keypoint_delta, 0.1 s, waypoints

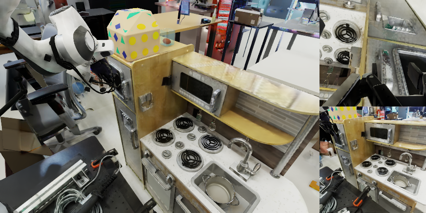R -200 404 676, 25 92 30, -78 1 62, 52. Camera 761, 0 61 79, 100 0 0

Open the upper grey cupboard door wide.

R526522531502500493498500503
